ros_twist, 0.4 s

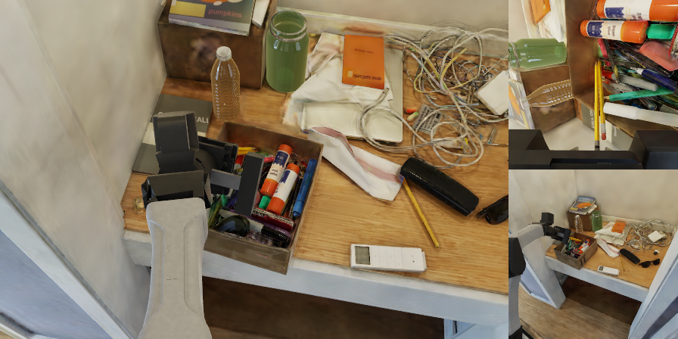R 592 230 151, 74 1 -67, -67 3 -74, 34. Camera 165 6 816, 52 13 -84, 25 -97 0

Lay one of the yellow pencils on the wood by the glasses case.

twist: {linear: {x: 0.002, y: 0.000, z: 0.000}, angular: {x: 0.00, y: 0.00, z: 0.00}}
gripper: {position: 0.034}
